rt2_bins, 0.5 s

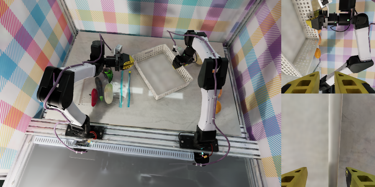R 456 -197 61, 1 18 -98, 55 -82 -15, 48. L 346 88 199, 22 -96 -17, 1 -17 99, 18. Camera -185 3 860, 47 3 -88, 10 -100 2

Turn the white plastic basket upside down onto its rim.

0 129 128 128 128 128 128 133 128 128 128 128 128 128 208
